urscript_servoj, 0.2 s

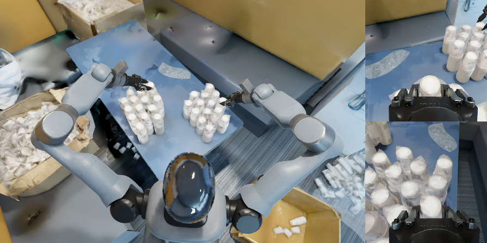R joints -101 -57 47 89 107 -12 -32, 600 -173 145, 36 49 -80, 81 -59 0, 40. L joints 99 46 -51 -79 -97 13 49, 616 233 220, 38 -60 -70, -85 -53 0, 40. Camera -92 12 1170, 47 3 -88, 8 -100 1
servoj([-1.7661, -0.9918, 0.8153, 1.5492, 1.8713, -0.2070, -0.5643]) # right
rq_move(157) # right
servoj([1.7313, 0.8005, -0.8936, -1.3741, -1.6869, 0.2206, 0.8517]) # left
rq_move(155) # left

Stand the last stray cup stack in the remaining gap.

servoj([-1.7712, -0.9903, 0.8152, 1.5506, 1.8699, -0.2008, -0.5597]) # right
rq_move(195) # right
servoj([1.7549, 0.7931, -0.8924, -1.3874, -1.6821, 0.1954, 0.8299]) # left
rq_move(193) # left
